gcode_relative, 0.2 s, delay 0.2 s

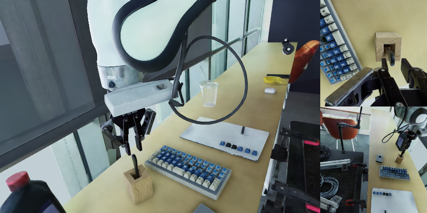R 661 280 160, 1 1 -100, 40 92 1, 28. Camera 352 557 450, 56 -72 -41, -81 -57 -9

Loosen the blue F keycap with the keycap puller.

G91 G1 X0.1 Y0.3 Z0.4
